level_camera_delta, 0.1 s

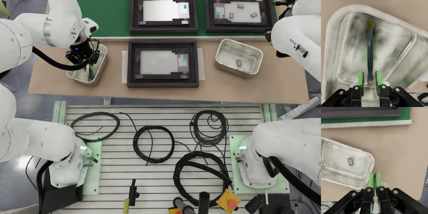R 434 813 526, 0 99 17, 100 0 0, 1. L -309 937 479, 1 97 -25, 100 0 4, 20. Camera 973, 0 95 31, 100 0 0

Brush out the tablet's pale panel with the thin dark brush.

R500500500500500500499 L501507501500500500501
